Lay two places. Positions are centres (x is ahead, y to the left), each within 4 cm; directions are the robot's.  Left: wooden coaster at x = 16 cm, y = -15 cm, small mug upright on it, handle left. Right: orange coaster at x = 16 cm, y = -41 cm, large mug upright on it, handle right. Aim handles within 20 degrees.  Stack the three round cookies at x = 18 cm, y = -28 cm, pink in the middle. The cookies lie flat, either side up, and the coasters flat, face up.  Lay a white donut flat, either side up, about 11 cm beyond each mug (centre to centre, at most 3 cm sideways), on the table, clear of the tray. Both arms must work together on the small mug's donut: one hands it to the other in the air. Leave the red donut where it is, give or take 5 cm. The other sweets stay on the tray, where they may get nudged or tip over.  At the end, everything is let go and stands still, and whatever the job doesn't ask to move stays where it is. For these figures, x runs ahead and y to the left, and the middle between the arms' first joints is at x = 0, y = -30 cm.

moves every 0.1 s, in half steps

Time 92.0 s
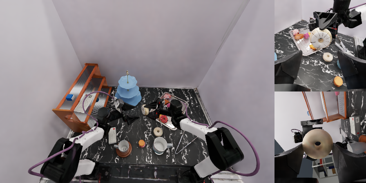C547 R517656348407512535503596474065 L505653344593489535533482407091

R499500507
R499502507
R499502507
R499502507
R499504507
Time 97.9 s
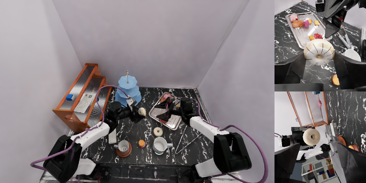C547 R539665351415533542527594480091 L514663346590518539542478412066

R617548423532506392500 L396626454444474589490
R633560414527504377500 L384622449440470596490
R649568410516500369500 L374622443439464601490
R658568406504496364500 L368618437438460604490
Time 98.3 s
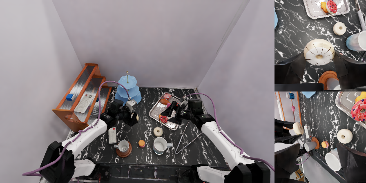C547 R555666340442562553571570497091 L500676343568560542564481425066

R654562406492492368500 L380618442441462600490
R646552405485486372500 L392620447442462595490
R623544416480484391500 L416614459451468578490
R606534427476484409500 L437600468463474561490
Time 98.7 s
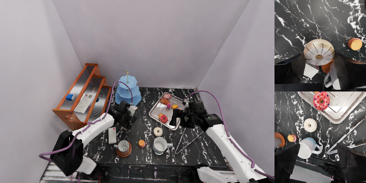C547 R572671330479585549597523503091 L488693338531590531579494439066

R577524449481490435500 L461578478477482537490
R553514467486494457500 L477564487488488520490
R532512483490498473500 L484550488494492510490
R521510489493500483500 L489554483493494508490
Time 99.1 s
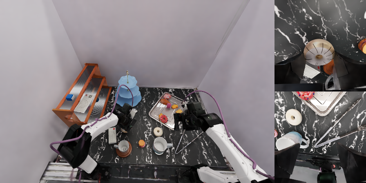C547 R578672325493590543600504507091 L486702337522594528581498442066

R515508494494502489500 L487552480491496509490
R512508496495502491500 L486548478490496510490
R509506495497502495500 L487534480490496507490
R505504497 L490524481492496507490
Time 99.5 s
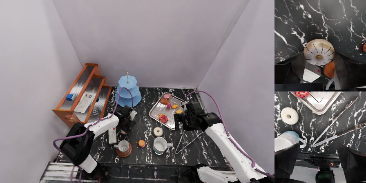C547 R580673325497591542600501506091 L485706336521594527581499442066

L490518482492496507490
L490518482492496507490
L490518481490496507490
L489518479490496507490
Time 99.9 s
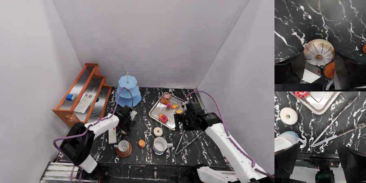C547 R580673325498591542600500506091 L485706336520594527582499442066

L490516481492496507490
L490512482492498507490
L492506486496498505490
L495502491
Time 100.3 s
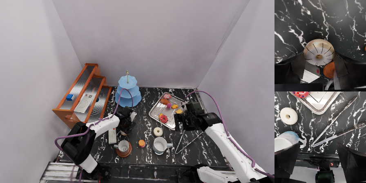C547 R580673325498591542600500506091 L484708335518595525583499444066

L495500496
L496498497
hold
hold
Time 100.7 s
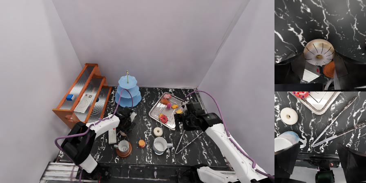C547 R580673325497591542600500506091 L484708334517596524583499444066

R500504500
R498504501
R497504499
R499504498
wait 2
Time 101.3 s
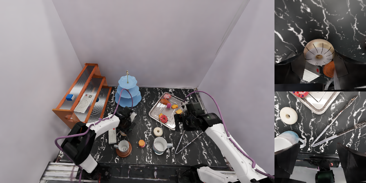C547 R580673324498591542600500506091 L484708334517596524583499444066

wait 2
L499506498498502501490
L497514495495502503490
L496518493493502504490
L495524491493502504490
L495526491492502507490
L494528489492502507490
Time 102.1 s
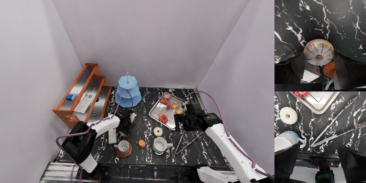C547 R580673324498591542600500506091 L483710333516596522583499444066

L497522495493500504523
L498516496495500503523
L499512498496500502522
L499512498
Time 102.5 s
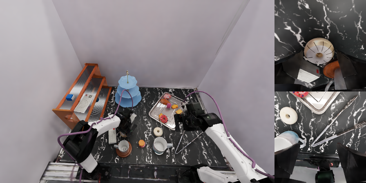C547 R580673324498591542600500506091 L483711333515597521583499444088

L499512498
L499512498
L499510498
L495494491495502503500
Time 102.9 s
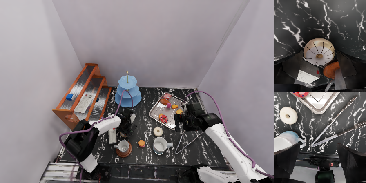C547 R580673324498591542600500506091 L483712332514597519583499444088

L490476485493502504500
L488448482491502505500
L489420483493500504500
L477378494504494495500
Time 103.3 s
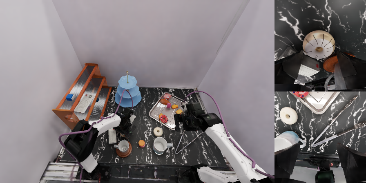C547 R580673324498591542600500506091 L480709329510599514583499444088

L458348498515488490500
L417348493524480485500
L387360488525476484500
L378394484525476487500
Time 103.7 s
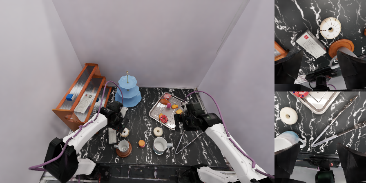C547 R580673324498591542600500506091 L468687331515594530590500456088

L383424477519478492500
L414458476511486494500
L441476479505490497500
L472488486
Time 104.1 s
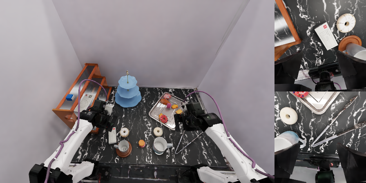C547 R580673324498591542600500506091 L453679330512591539595501468088

L493494490
L502494492501506497500
L503494494502504495500
L503494494503504496500
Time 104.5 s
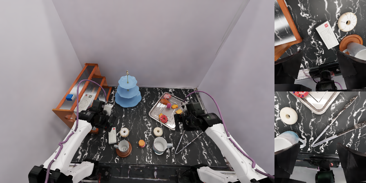C547 R580673324498591542600500506091 L452679329512591539595501467088

L503494494
L504494495
L504496498
hold
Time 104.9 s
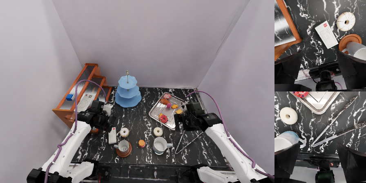C547 R580673324498591542600500506091 L453678328514591540594500466088

hold
hold
hold
hold
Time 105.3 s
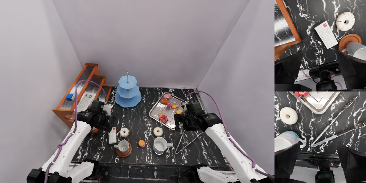C547 R580673324498591542600500506091 L453678328514590540594500466088

hold
hold
hold
hold
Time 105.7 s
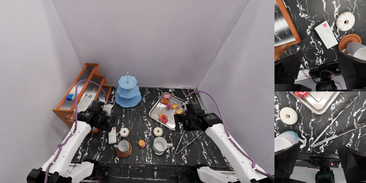C547 R580673324498591542600500506091 L453678328514591540594500466088

hold
hold
hold
hold
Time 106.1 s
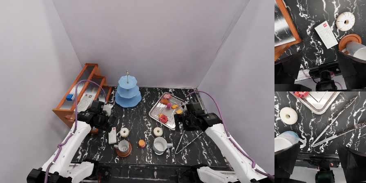C547 R580673324498591542600500506091 L453678328514591540594500466088

done
